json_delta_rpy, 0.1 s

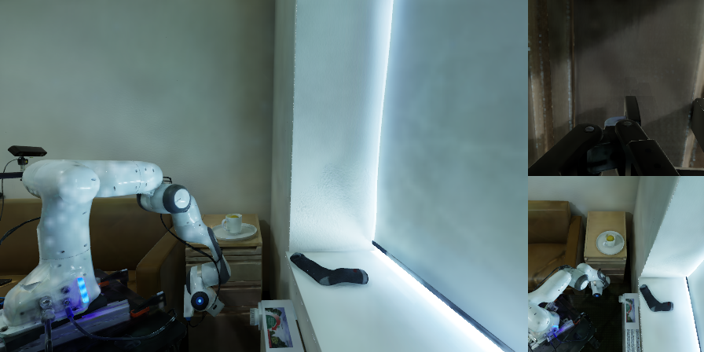R 610 135 79, 67 59 -46, 34 31 89, 41. Camera -210 -839 844, 79 60 -13, 61 -79 -1

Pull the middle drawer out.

{"arm": {"position": {"x": -5.5, "y": -4.5, "z": 0.5}, "grip": 0.45}}
